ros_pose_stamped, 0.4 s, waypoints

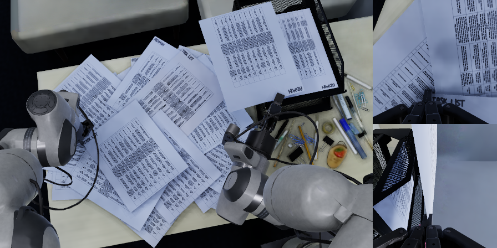R 437 -334 228, 77 -63 2, -1 2 100, 2. L 523 242 32, 0 -1 -100, 39 -92 0, 0. Camera 145 4 1261, 27 -7 -96, -27 -96 0
right_pose: {position: {x: 0.4367, y: -0.3344, z: 0.2279}, orientation: {x: 0.633, y: 0.302, z: 0.303, w: 0.646}}
right_gripper: {position: 0.0017}
left_pose: {position: {x: 0.5229, y: 0.2416, z: 0.0320}, orientation: {x: 0.979, y: 0.201, z: -0.003, w: 0.003}}
left_gripper: {position: 0.0000}

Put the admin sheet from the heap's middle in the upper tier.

right_pose: {position: {x: 0.4475, y: -0.3972, z: 0.2310}, orientation: {x: 0.641, y: 0.294, z: 0.292, w: 0.646}}
right_gripper: {position: 0.0000}
left_pose: {position: {x: 0.5228, y: 0.2416, z: 0.0320}, orientation: {x: 0.979, y: 0.202, z: -0.003, w: 0.003}}
left_gripper: {position: 0.0001}
